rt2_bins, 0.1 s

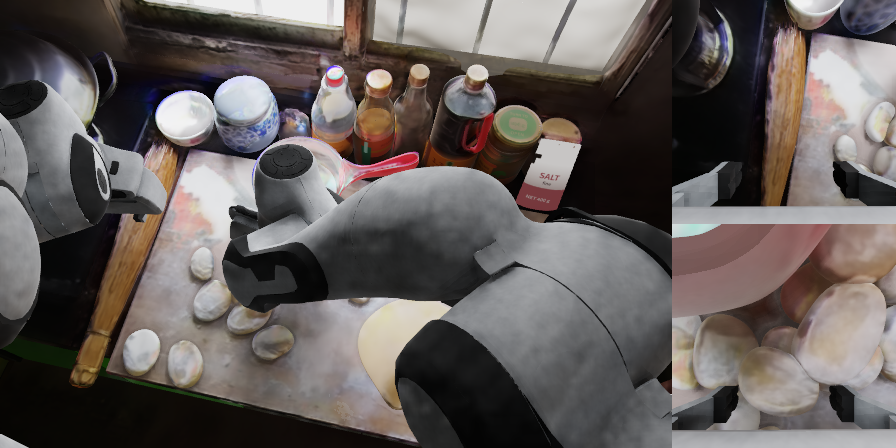R 408 172 36, -12 3 -99, -21 -98 -1, 78. L 401 455 132, 0 0 -100, 17 -99 0, 78. Camera 85 23 889, 44 9 -89, 20 -98 0

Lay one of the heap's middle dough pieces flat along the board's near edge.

0 128 128 128 128 128 128 0 128 128 128 128 128 128 0
